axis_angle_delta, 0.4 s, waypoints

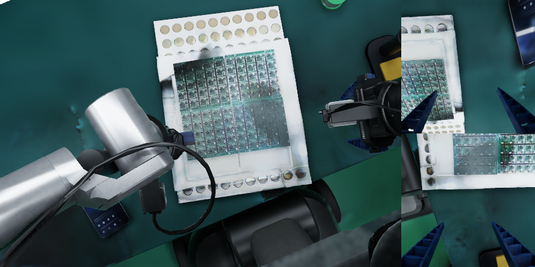R 198 -197 124, 5 19 -98, 97 -25 0, 79. L 294 179 112, 0 0 -100, 25 97 0, 100. Camera 221 106 877, 8 -3 -100, -38 -93 -1

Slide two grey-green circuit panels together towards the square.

right position: 0.0 0.0 0.0; rotation: -0.53 -0.02 0.85 0.2; gripper: 8.0
left position: 1.4 1.9 1.2; rotation: -0.77 -0.63 -0.08 0.7; gripper: 10.1
